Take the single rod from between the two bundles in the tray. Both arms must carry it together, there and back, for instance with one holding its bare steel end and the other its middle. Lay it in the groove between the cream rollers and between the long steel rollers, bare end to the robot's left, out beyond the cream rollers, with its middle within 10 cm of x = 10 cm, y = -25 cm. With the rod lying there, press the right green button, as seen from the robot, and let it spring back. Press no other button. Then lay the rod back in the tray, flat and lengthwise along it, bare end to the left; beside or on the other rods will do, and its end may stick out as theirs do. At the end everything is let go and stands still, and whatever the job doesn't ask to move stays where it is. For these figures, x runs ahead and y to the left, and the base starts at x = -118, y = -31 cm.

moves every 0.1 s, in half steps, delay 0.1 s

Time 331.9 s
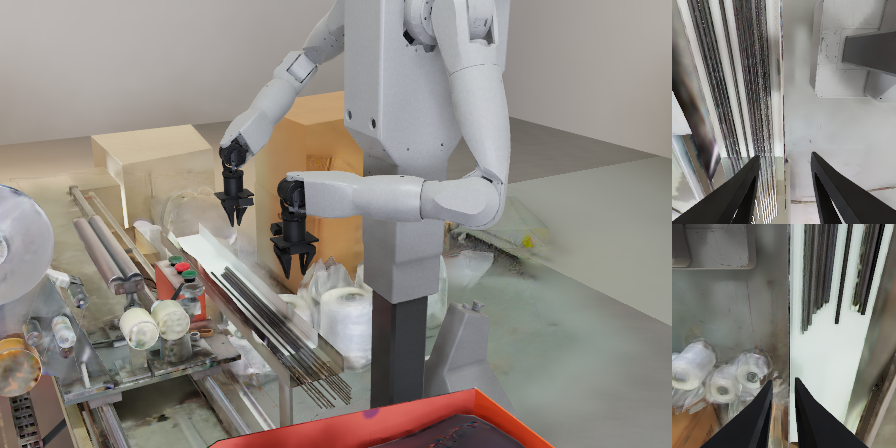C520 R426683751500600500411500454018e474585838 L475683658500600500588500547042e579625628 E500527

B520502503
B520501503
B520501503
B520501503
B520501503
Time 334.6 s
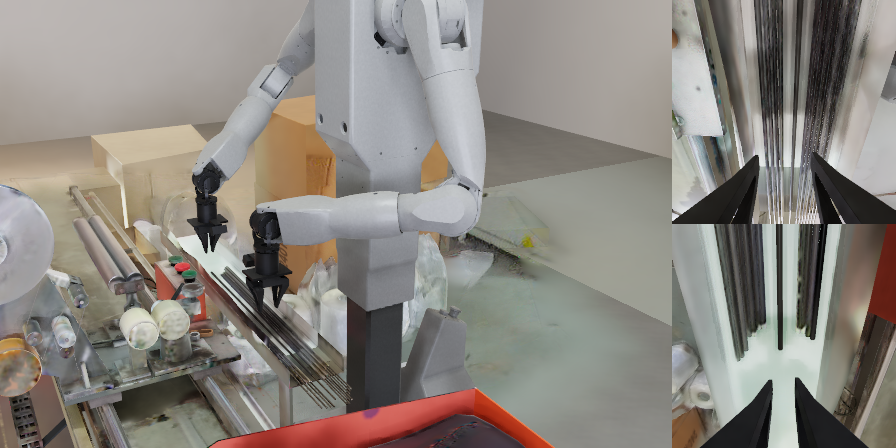C520 R409701738499600500413500451018e457594820 L460699642499600498587502549042e566628627 E500527

R504544497 L504536509
R499516493 L500512504e502504524
R490500497 Le503502520
R493496501
R496498500 L503500511
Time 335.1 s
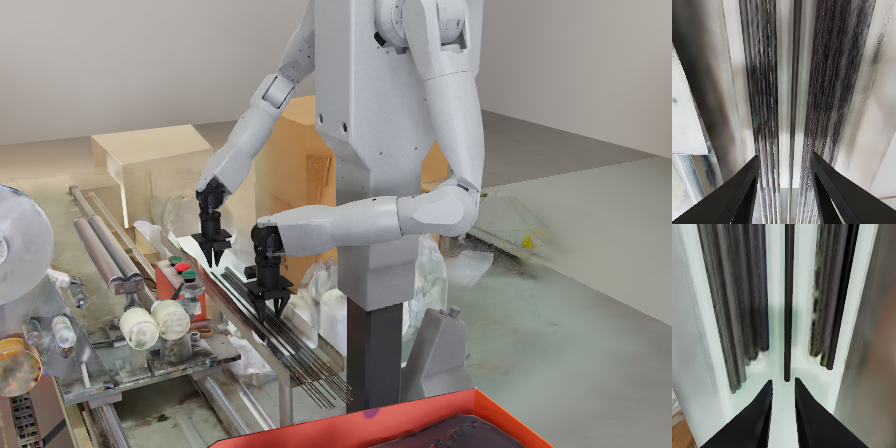C520 R411710737500600500413500451018e460599816 L461706642499600498587501549042e566629632 E500527

L502500508
hold
hold
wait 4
R499504502 L501500503
R499510502 L501502503502502501500
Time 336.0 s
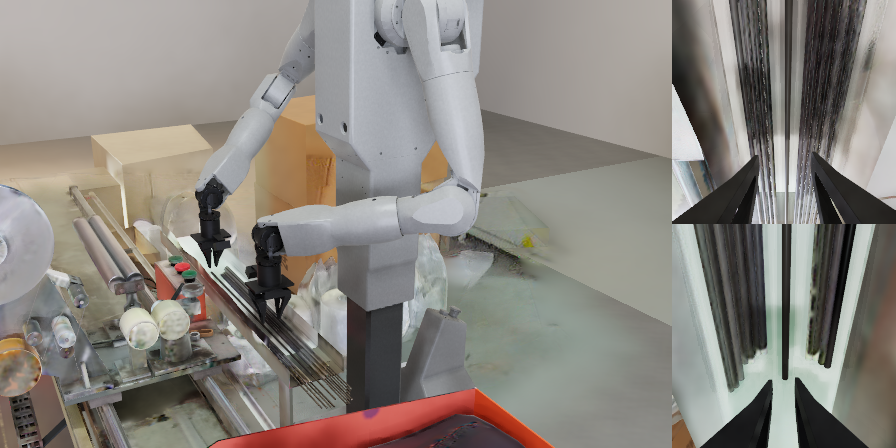C520 R410710737500600500413500451018e460599815 L461706644500600499587501549042e566629633 E500527

R498522503 L501504503
R499528502499500497500 L503504504e505502524
R502528497 L501502503e503502527
R504524497 L501500507
R503514495 L501500507
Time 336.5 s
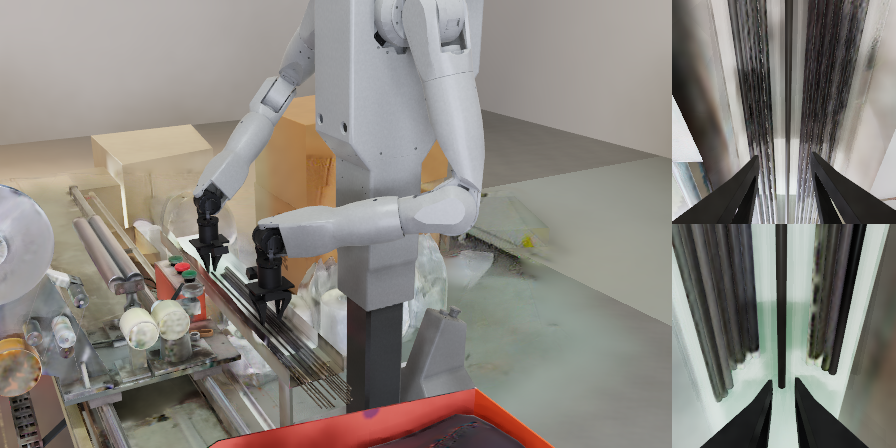C520 R409716739501600500413501451018e460601813 L461707644499600500587501548042e567630636 E500527

R504508497
R504508497500498500483
R504506497500498500483 Le501500510
R497506494498500503494 Le501500510
R496504495497500505500 L502498505
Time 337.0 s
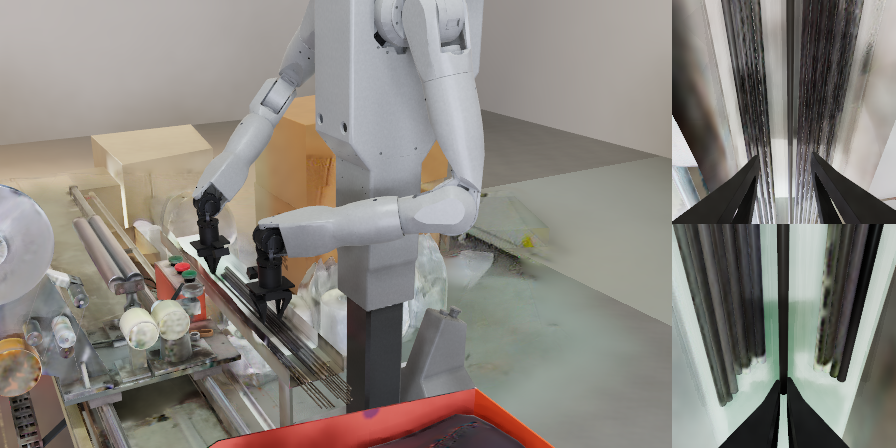C520 R410716739503600502413504451005e460602813 L461707645499600500588501548042e567630637 E500527

R498504495
R497502494497500505500
R494496494499500506496 L501502498
R494488494501500507496 L501506498
R496470495503498506496 L500512500
R502456501507500504496 L499518502
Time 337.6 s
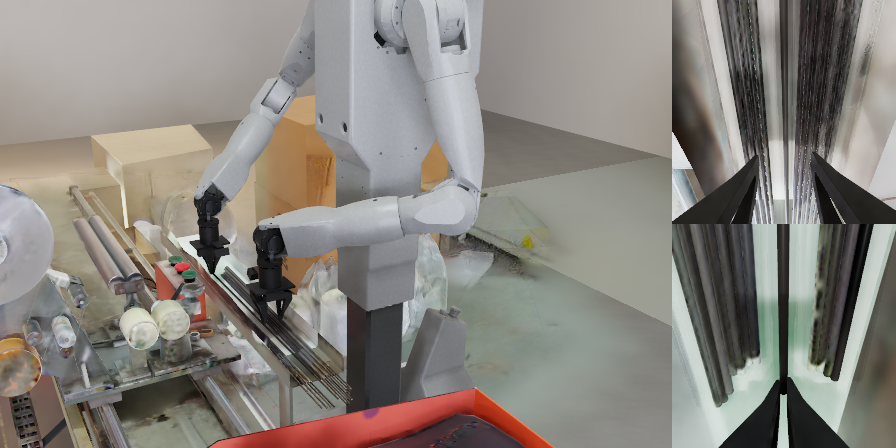C520 R409716739501600501413501451006e460602813 L462708645500600500588500548042e567630638 E500527

R502448505509500505496 L499522502
R500448504509500505496 L499522502e496502523
R498458503507500504496 L499516502e497502521
R498472503 L497510505
R501486503 L499504506500500500460
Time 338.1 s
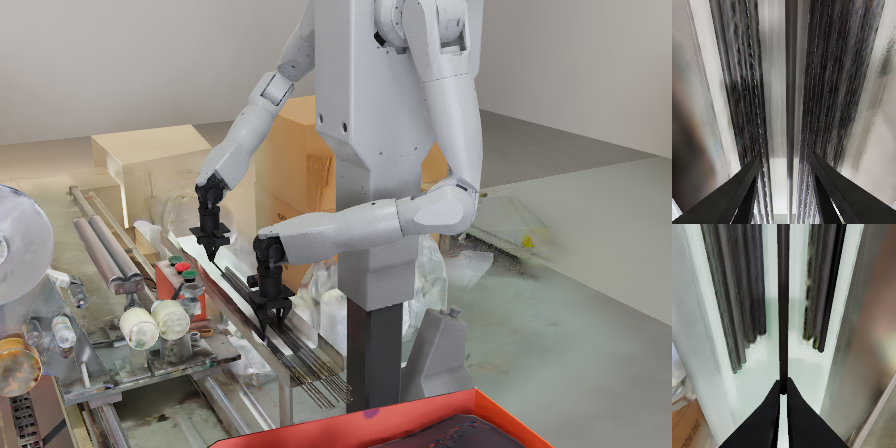C520 R409705738497600507413500451006e458598816 L461713644500600500587500548042e566631641 E500527

R503494502 L499500502500500500460
R503498502 L497498501500500500473
R503498502 L497498501499500502493
L497498498499500502495
L498498499499500502495
L498498499499500502495
hold
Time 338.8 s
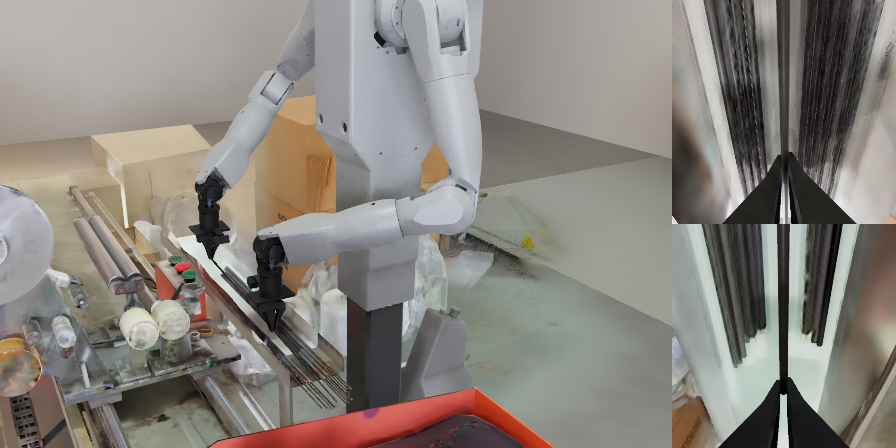C520 R409704738496600507413500451006e458597817 L462713645500600500587500549005e566631641 E500527

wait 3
R501490498 L500482500
R501482498497500498496 L499468502
R490458497493500496496 L491432500
R480438495491500495496 L479404500
R458412493490500497496 L458378497
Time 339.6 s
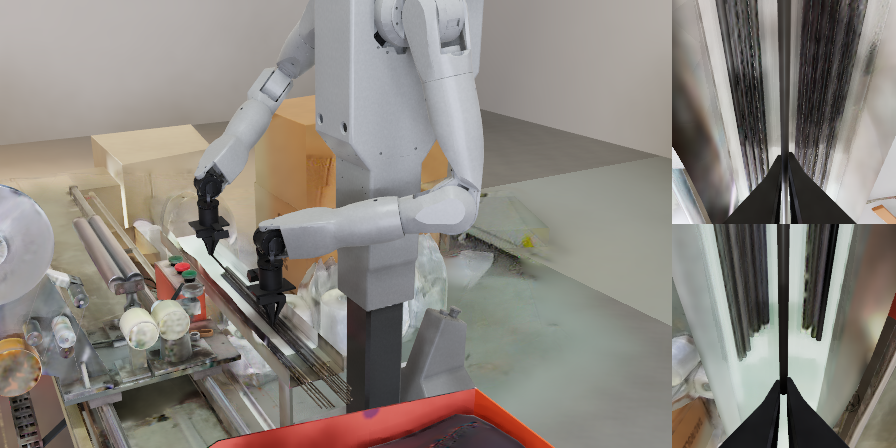C520 R409699739499600506413502451006e456594819 L462706645500600499587500549005e566630640 E500527

R441398490491500500496 L437366490
R417392485493498501496 L415368484
R401394481 L400376483
R385408476 L384396478
R372420474 L372408474
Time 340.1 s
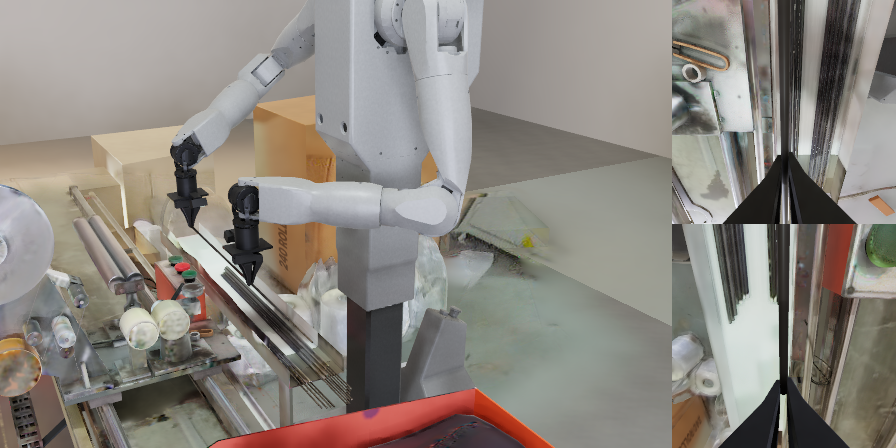C520 R394676737502600502413503451006e448586821 L447679643501600500587499549005e553629632 E500527

R365440475 L361426474
R408464480 L407452482
R408472480 L403460485
R444486485 L443476495
R417492485 L414482486
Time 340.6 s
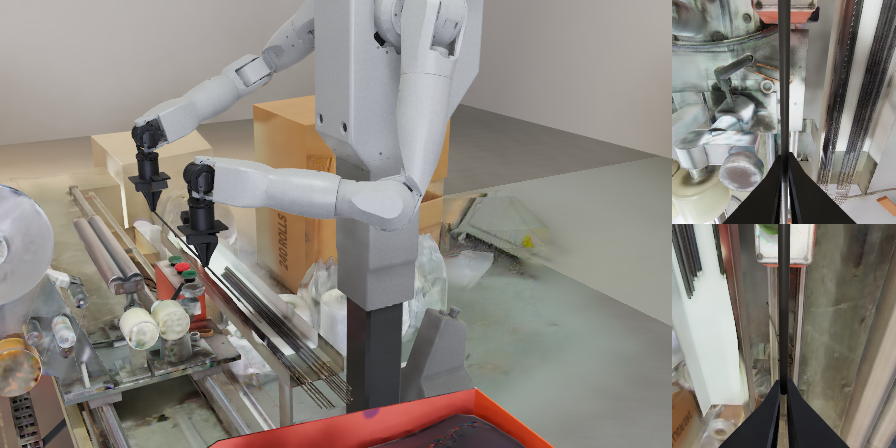C520 R370666733502600501413502451006e438586811 L422668639500600500587500549005e530626630 E500527

R434488483 L436480491
R402486482 L406478488e408462492
R388494474 L388484487e392452496
R369510472 L365498475e369436504
R381512467 L376500467e380436510
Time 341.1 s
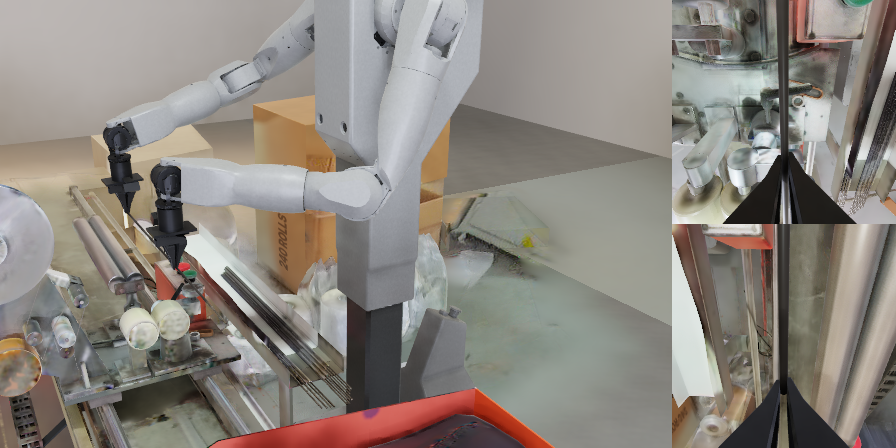C520 R350666731503600502413503451006e431589798 L403669637500600501587500549005e512620631 E500527

R401514467 L397502474
R438514476 L437504485
R462512481 L465502492
R485508489 L487498499e481482489
R492502493 L495494502e492488486
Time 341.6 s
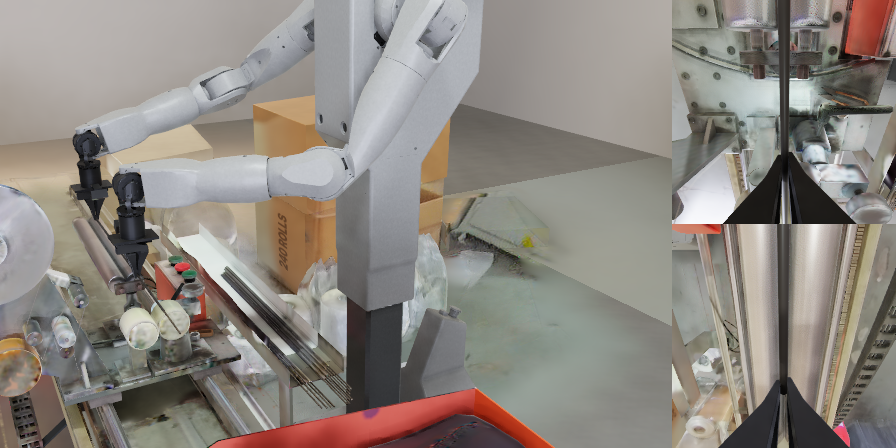C520 R332669726501600501413502451006e423591780 L385672632499600499587501549005e494610634 E500527

R496500495 L497486496
R496498495 L497488494
R497498496 L497488496
R497498496 L497488498
L498490499
L497492501
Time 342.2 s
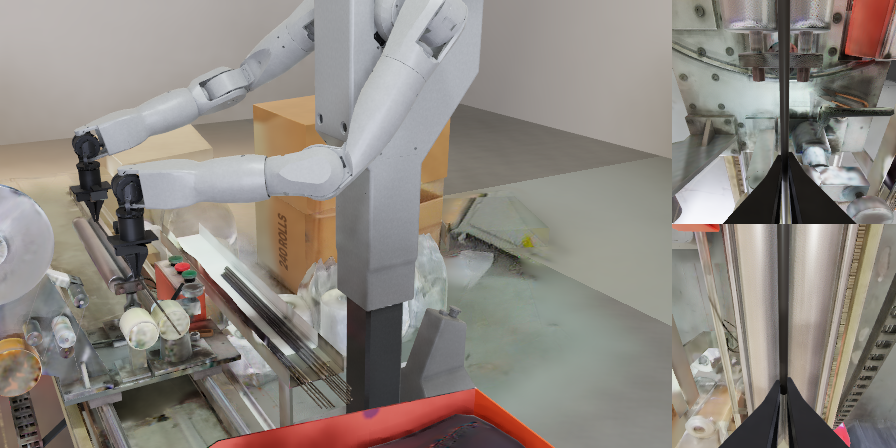C520 R332670726501600501413502451006e422591779 L385672632500600499587501549005e493609633 E500527

L498494499
L500496500
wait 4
R500506500 L497504501
R500514500 L498510499
R501528498 L497524496
R500538500 L496536495
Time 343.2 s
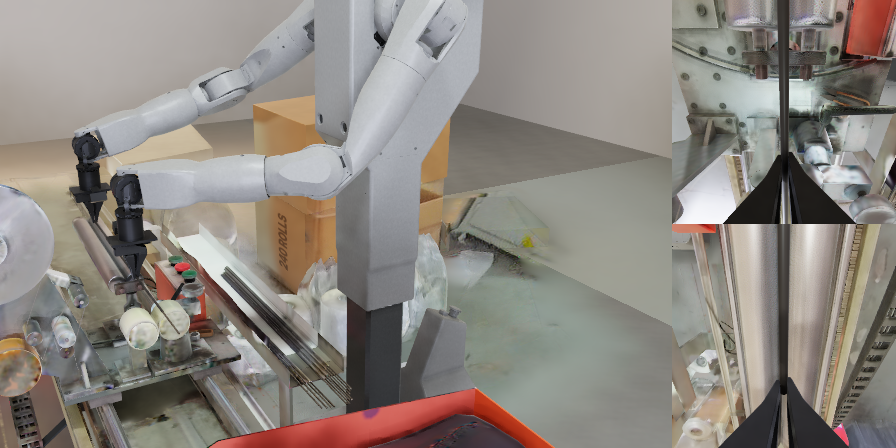C520 R332671725500600500413501451006e422592778 L384672631499600500587501549005e492609633 E500527

R501540503 L497536498e489490499
R503532504 L500532500e492490493
R503520499 L499516497
R504512497 L502512492
R503504499500500500514 L503508495498500499523
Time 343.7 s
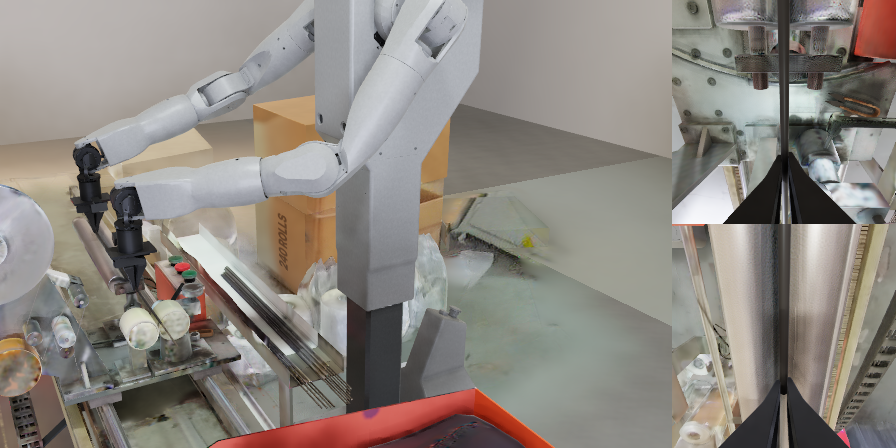C520 R331679725500600500413500451005e423593774 L383679631499600500588500548005e491608633 E500527

R502500501500500500507 L504504497499500497523
R502498501500502500505 L504502497498498499518
L504504497
L505508498
L505508498
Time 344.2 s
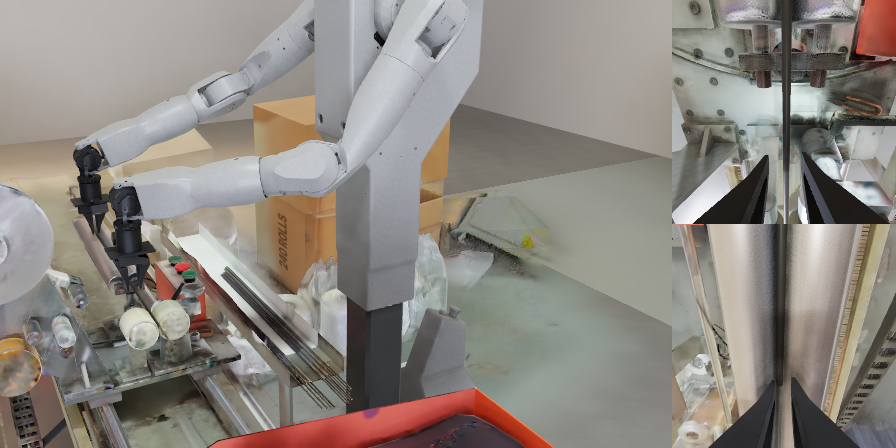C520 R331679725500600501413500450012e423594774 L383679631499600500588501547026e490607633 E500527

L503504499
L503504499
hold
hold
R503486499 L503486499
R505470498 L504470497
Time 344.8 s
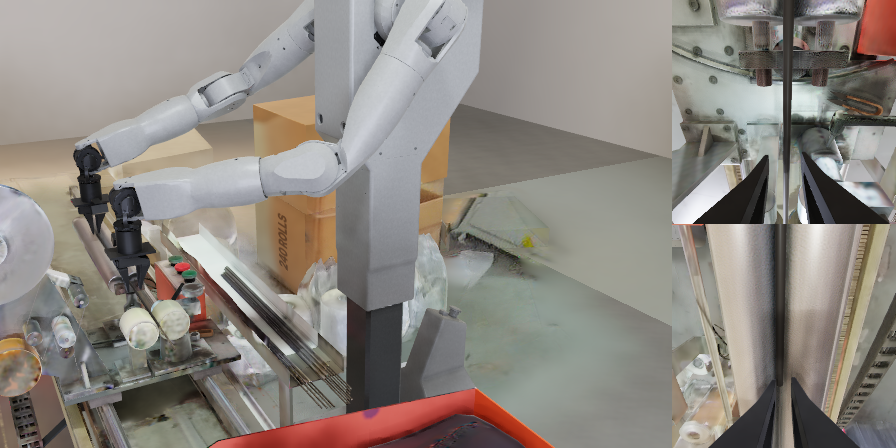C520 R332679725500600501413500451012e423593775 L383679631499600500588501548026e491607632 E500527

R523454492 L515450474
R537444491 L525438447
R573462481 L547452405
R601482472 L562468377e562500397
R626504463501498498495 L575488368e570498395
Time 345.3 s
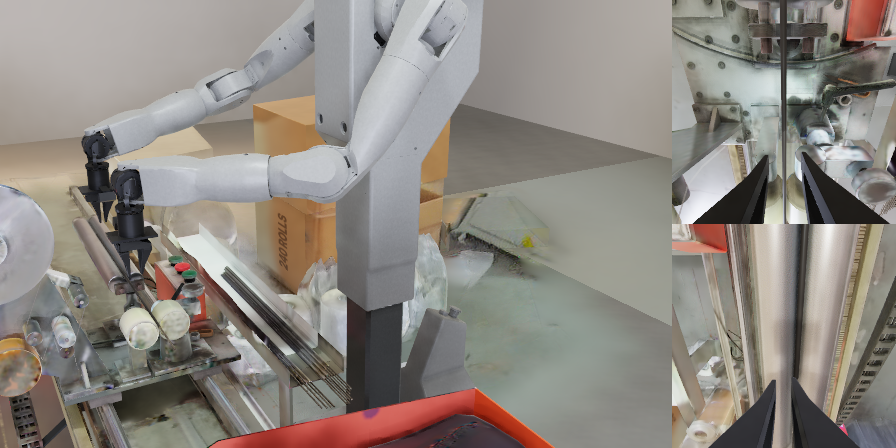C520 R341669721499600500412499452012e426593784 L388667623498600501588501548026e497608623 E500527

R634516458501496498495 L579494363e572494401
R636520455 L575496363
R635518456 L575498368
R626520460501498498496 L569506381
R612522464 L567512393
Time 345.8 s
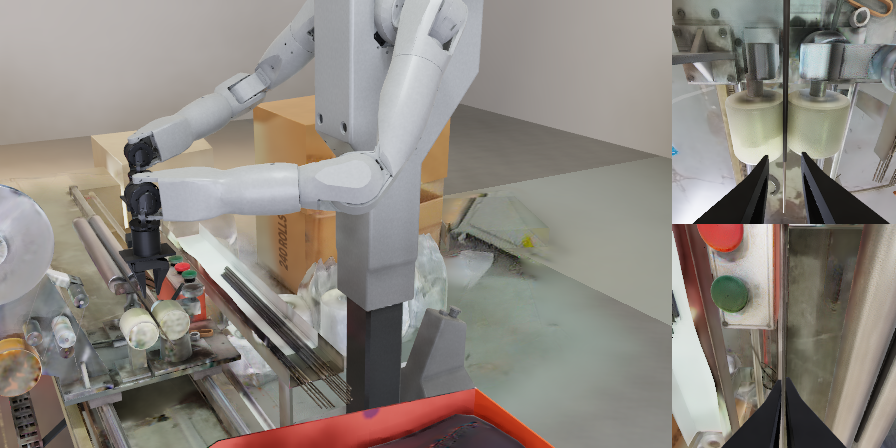C520 R374672709501600500413501451002e436598794 L405666592499600499587501549026e512608603 E500527

R585526472 L558520409e548484447
R567530476 L551524421e540482454
R542524482 L536518440
R525516489 L521510454
R507504495 L508504482
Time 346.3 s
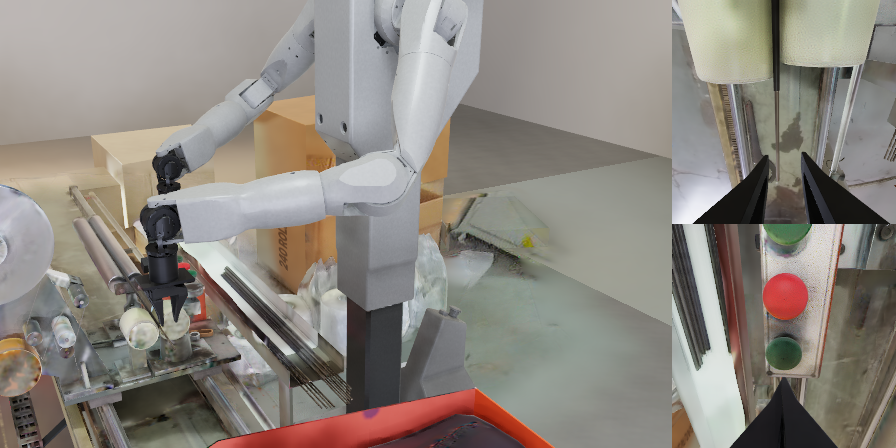C520 R392679704502600501413502451000e442602796 L417671573500600499587500549026e522606594 E500527

hold
R494496499 L500498504
R494496499 L498496503
R496496500
R496496500
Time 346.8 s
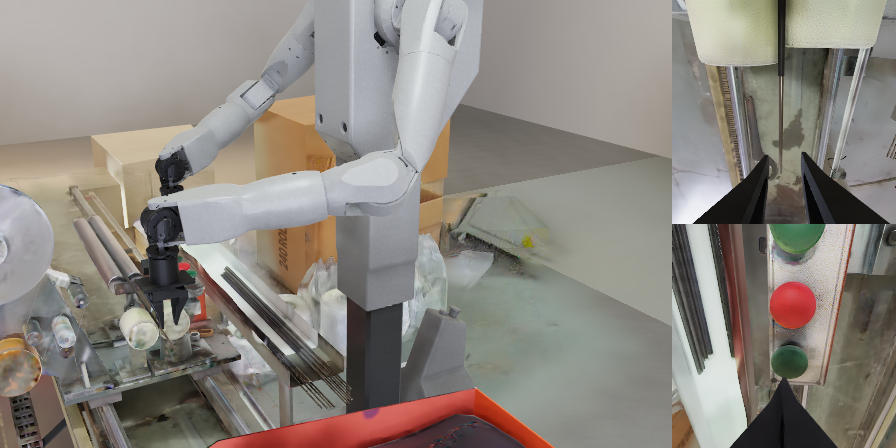C520 R393680703502600501413502450000e443602796 L417671571500600499587501549026e523605593 E500527

R497496501
hold
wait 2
R498506499
R498512499
R497526501
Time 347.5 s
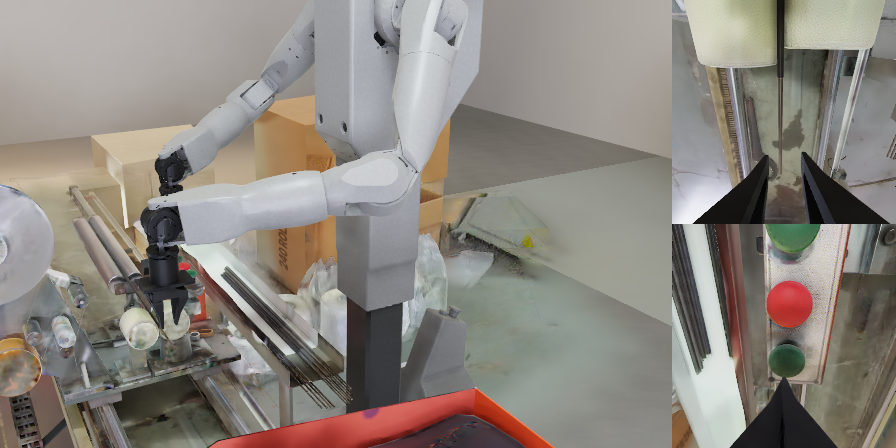C520 R392680703501600501413501451000e443602795 L417671571500600499587501549026e523605593 E500527

R496538503
R499542502
R502538501
R506530501
R506524501
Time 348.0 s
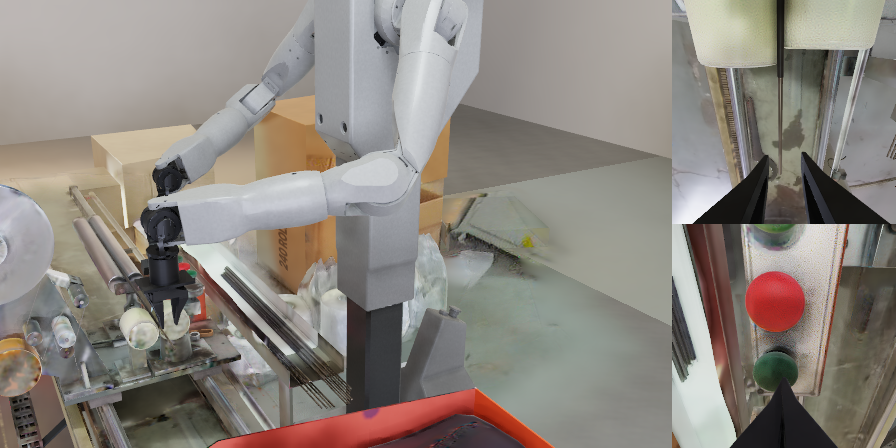C520 R390687703500600500413500451000e444604793 L417671571500600499587501549026e523605593 E500527

R506516501
R506514501
R506510501
R506508501
R506508501
R506508501
R506506501
R504506500
R506506501
R506506501
R504506500
R504506500
R506506501
R506506501
R503506502
R503492502
R506478501
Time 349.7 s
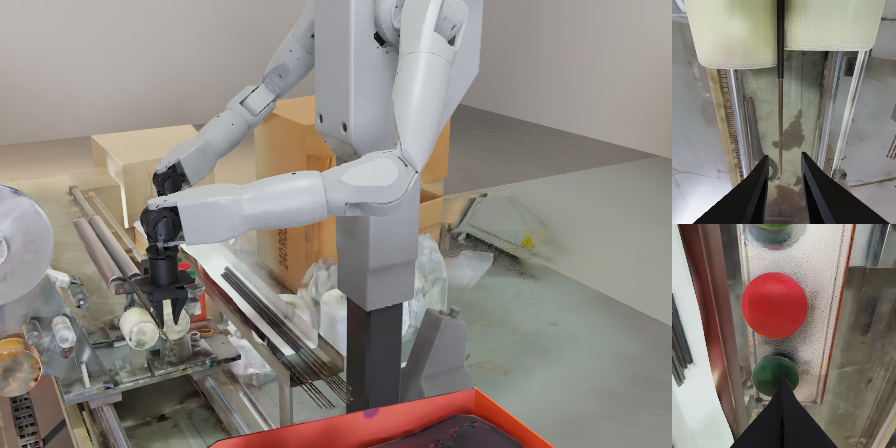C520 R390689703500600500413500451000e444605792 L417671571500600499587501549026e523605593 E500527

R502448488500500500514
R501424470500500500507
R490418440500500500512
R479414410498500503505
R476424383496500503515
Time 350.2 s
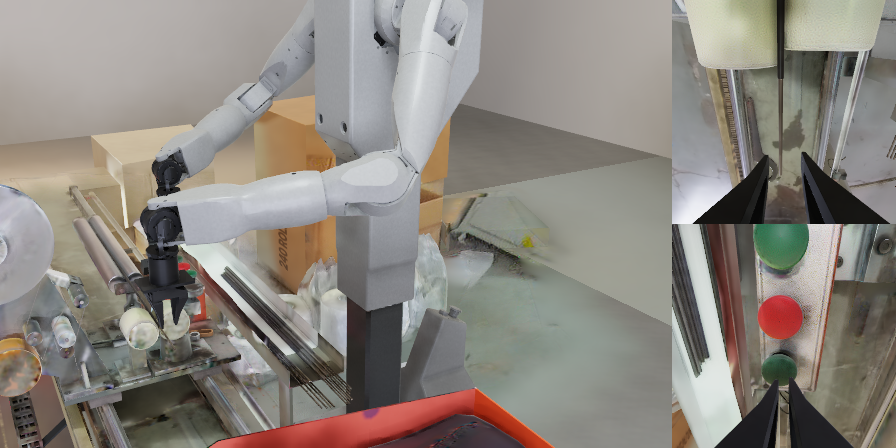C520 R391678697501600502413502451010e441604789 L417671571500600499587501549026e523605593 E500527

R488436367496500500512
R489452361497500501512
R486460361497500501506
R483470359
R483478359
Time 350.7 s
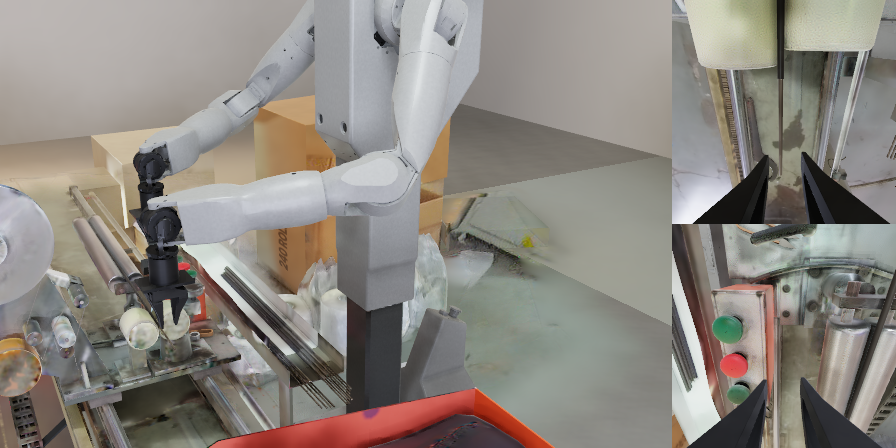C520 R387668668500600501413501451027e433605765 L417671571500600499587501549026e523605593 E500527

R487490364
R491496369
R494506389
R495512408
R498510439
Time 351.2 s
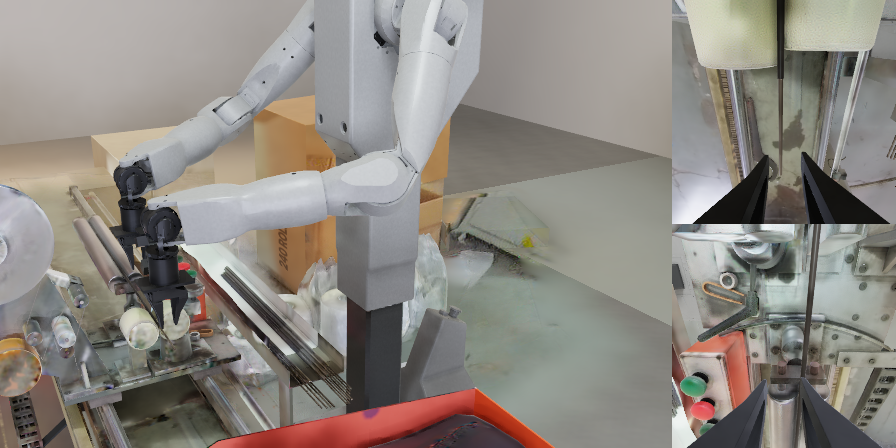C520 R385669638500600500413500451027e431604737 L417671571500600499587501549026e523605593 E500527

R497506464
R495500488
R497498498
R497496501
R497494501
